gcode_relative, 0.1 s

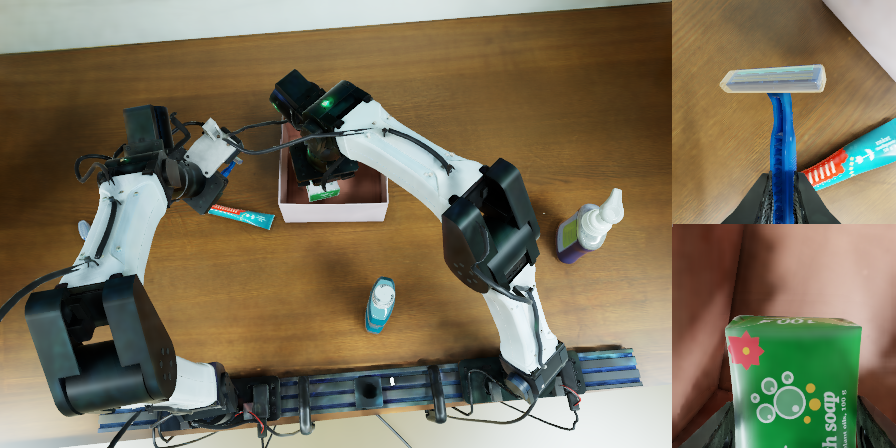R 367 57 91, 13 13 -98, 18 -98 -11, 54. L 366 236 102, 39 -24 -89, -68 -72 -11, 11. Camera -3 45 865, 33 -1 -94, -8 -100 -1

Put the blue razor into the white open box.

T1 G91 G1 X-0.3 Y0.2 Z-14.2 A0.0 B0.0 C0.0 S48.1
T2 G91 G1 X-0.3 Y0.0 Z-0.1 A0.0 B0.0 C0.0 S3.6
